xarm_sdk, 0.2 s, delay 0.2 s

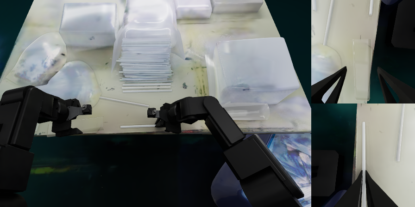R 552 101 623, -2 57 -82, 100 3 0, 6. L 553 385 660, 7 -27 -96, -99 -10 -4, 74. Camera 331 123 1280, 43 -2 -90, -2 -100 2
right.set_servo_cartesian([551.9, 100.5, 623.4, 179.9, -34.7, 91.7])
right.set_gripper_position(53)
left.set_servo_cartesian([552.6, 384.9, 659.6, -177.4, -15.9, -85.0])
left.set_gripper_position(629)

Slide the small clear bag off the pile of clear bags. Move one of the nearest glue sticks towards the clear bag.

right.set_servo_cartesian([552.9, 98.3, 624.2, 179.6, -34.6, 91.2])
right.set_gripper_position(0)
left.set_servo_cartesian([552.3, 385.1, 659.3, -177.4, -15.8, -85.0])
left.set_gripper_position(632)
